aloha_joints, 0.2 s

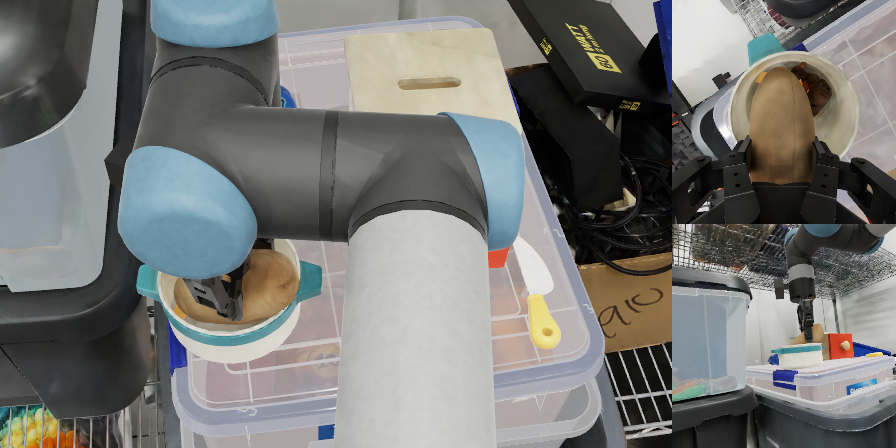R joints -188 -74 74 -90 -90 -69, 622 49 334, -1 0 -100, 88 -48 -1, 48. Camera 152 11 999, 62 -5 -79, -7 -100 0
[-3.279, -1.287, 1.290, -1.567, -1.569, -1.211, 0.56]

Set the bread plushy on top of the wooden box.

[-3.290, -1.295, 1.231, -1.525, -1.553, -1.205, 0.09]
